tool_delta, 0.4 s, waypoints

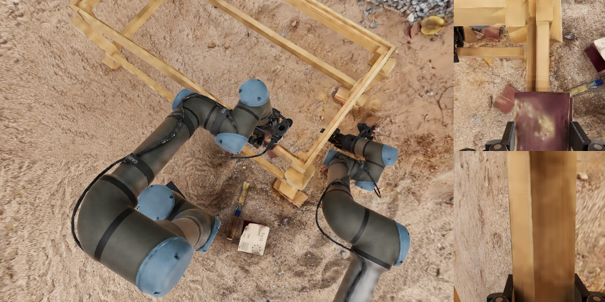R 441 1431 513, -57 64 52, 53 77 -36, 53. L 136 1088 379, 23 97 -8, -62 8 -78, 56. Camera 1554, 0 96 29, 100 0 0

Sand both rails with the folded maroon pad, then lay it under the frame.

R500500500500500500459 L472501495499503501459
